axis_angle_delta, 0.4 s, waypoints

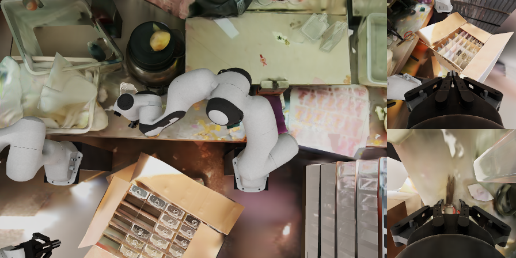R 197 99 39, 1 2 -100, 93 -36 0, 42. L -360 335 301, 13 -50 -85, -97 -26 0, 1. Camera -89 -187 1456, 17 1 -99, 4 -100 0

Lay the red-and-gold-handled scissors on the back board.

right position: -0.2 0.6 -1.8; rotation: -0.90 0.25 -0.36 1.5
left position: 0.0 0.0 0.0; rotation: -0.48 -0.48 0.73 0.8; gripper: 0.0
